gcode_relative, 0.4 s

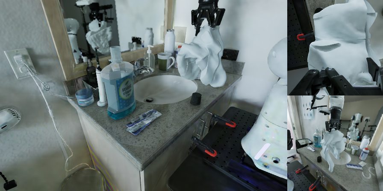R 340 -133 276, -2 1 -100, 97 -24 -2, 56. Camera 52 532 371, 61 -62 -50, -72 -69 -3

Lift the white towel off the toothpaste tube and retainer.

G91 G1 X-8.2 Y45.1 Z1.9 A-0.1 B0.2 C0.2 S16.1
